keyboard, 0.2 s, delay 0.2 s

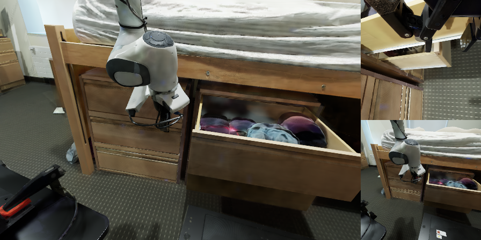R -25 349 588, 6 91 41, -10 42 -90, 45. Camera -126, 3 48 87, 100 -7 0

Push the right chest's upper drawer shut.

> d7 r1 s25 k1
